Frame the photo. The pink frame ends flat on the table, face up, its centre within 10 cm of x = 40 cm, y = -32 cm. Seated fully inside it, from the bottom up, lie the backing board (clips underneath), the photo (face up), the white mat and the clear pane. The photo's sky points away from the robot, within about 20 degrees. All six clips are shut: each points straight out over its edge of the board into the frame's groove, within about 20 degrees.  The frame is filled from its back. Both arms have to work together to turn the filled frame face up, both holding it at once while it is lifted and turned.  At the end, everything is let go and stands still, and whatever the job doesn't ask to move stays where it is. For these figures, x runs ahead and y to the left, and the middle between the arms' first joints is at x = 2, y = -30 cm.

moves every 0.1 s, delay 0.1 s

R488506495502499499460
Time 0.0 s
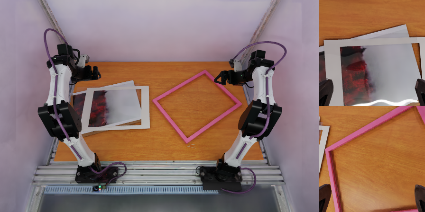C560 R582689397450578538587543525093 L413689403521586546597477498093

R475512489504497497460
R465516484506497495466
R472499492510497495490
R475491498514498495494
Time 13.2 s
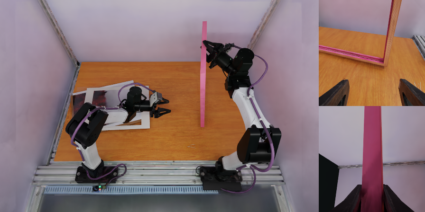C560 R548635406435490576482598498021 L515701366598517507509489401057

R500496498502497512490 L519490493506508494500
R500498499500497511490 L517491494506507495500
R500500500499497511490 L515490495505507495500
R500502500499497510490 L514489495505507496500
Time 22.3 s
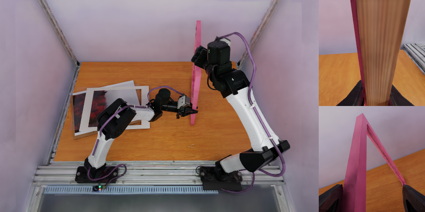C560 R548635393500538592592537485066 L549701361599508489489500401020

R496493504499497458500
R497495504498497467500
R498498504498497476500
R498500503498497484500
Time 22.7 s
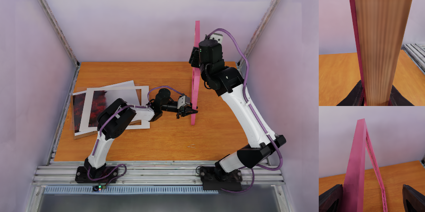C560 R547633393511536593598510485066 L549701361599508489489499401020

R498501503498497488500
R498501504498497489500
R498502504498497490500
R498502504498497491500
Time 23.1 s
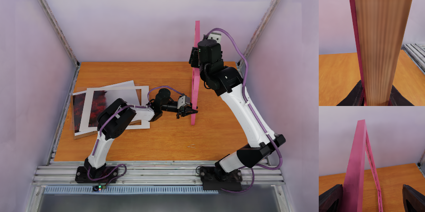C560 R547632393512535593599505485066 L549701361599508489489499401020

R498502503498497493500
R498503502498498495500
R499504501498498497500
R499504500
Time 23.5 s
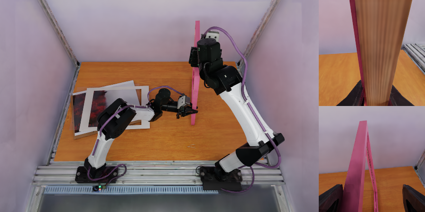C560 R547632394512535593599499487066 L549701361599508489489499401020

R500504500
R498504499
R498504501497500490500
R497504502496500481500
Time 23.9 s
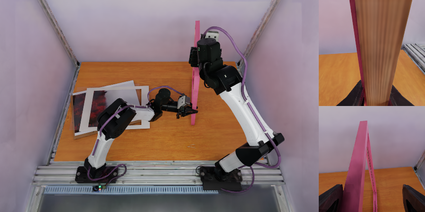C560 R547631394512535593599497488066 L549701361599508489489499401020

R499505504495501472500
R501505505494502468500
R503505507493503467500
R503506509492504466500
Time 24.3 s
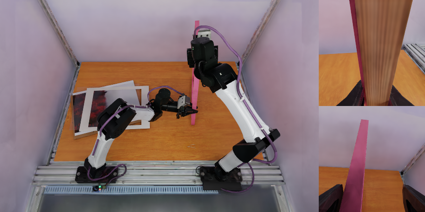C560 R545631395520534592596473489066 L549701361599508489489499401020

R505507510492505466500
R505508510491505466500
R507508510491507465500
R510509510490508464500
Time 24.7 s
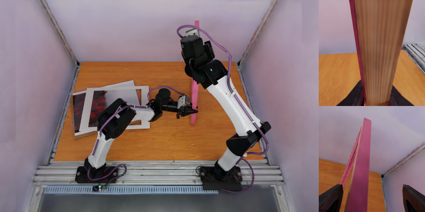C560 R543631398530532590583445492066 L550701361599508489489499401020

R512509509490510464500
R513509509490511464500
R514509509490512464500
R513510510491512465500
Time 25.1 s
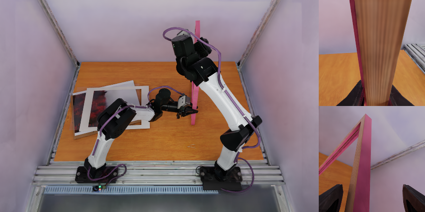C560 R543631400544526586560420493066 L550701361599508489490499401020

R512510510492512466500
R510511510493512468500
R508512510493511471500
R506513510494510474500
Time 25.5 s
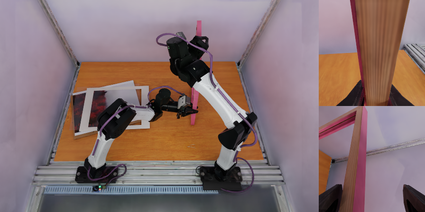C560 R545631400559513580529404494067 L550701361599508489489499401020

R505514510495508479500
R503514510496506483500
R503514511497506486500
R503515510497506487500
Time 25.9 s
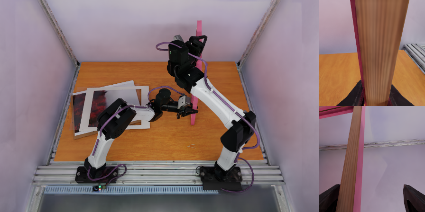C560 R546630401566502575507400498068 L550701361599508489489499401020

R503515510499504491500
R502516510500503495500
R502516510
R503516509
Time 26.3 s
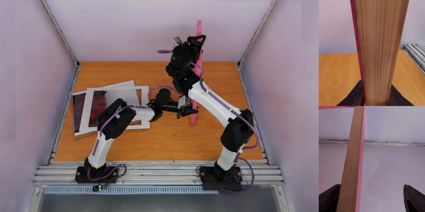C560 R546630401568497573495400500068 L550701361599508489489499401020

R503516509502501502500
R503516509502501502500
R503517509502501502500
R503517508502501503500
